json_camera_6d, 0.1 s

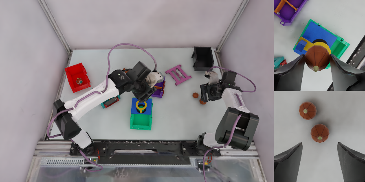R 417 35 983, -11 -2 99, 97 -23 10, 63. L 38 22 842, 51 17 84, 47 76 -45, 43. Camera 968, -3 -50 -87
{"right": {"position": [0.417, 0.035, 0.983], "rotation": [-0.230, -0.972, -0.048, 0.967, -0.234, 0.103], "gripper": 0.063}, "left": {"position": [0.038, 0.022, 0.842], "rotation": [0.716, -0.625, -0.310, 0.472, 0.761, -0.445], "gripper": 0.043}}

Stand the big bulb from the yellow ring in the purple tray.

{"right": {"position": [0.417, 0.035, 0.983], "rotation": [-0.230, -0.972, -0.047, 0.967, -0.234, 0.103], "gripper": 0.063}, "left": {"position": [0.042, -0.020, 0.850], "rotation": [0.724, -0.629, -0.284, 0.490, 0.758, -0.430], "gripper": 0.000}}
